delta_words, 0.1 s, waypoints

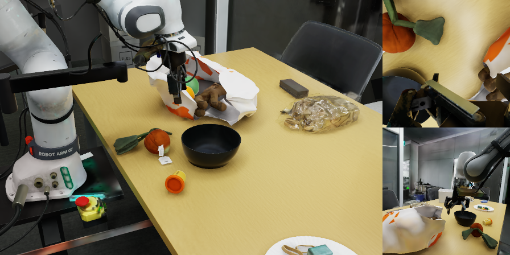R -31 572 1221, 15 99 3, 15 -5 99, 88. Camera 695, 0 49 87, 100 0 0

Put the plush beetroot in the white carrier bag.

R left 50 down 15 near 82 tipaway 1 cw 21 tipleft 7 close 1
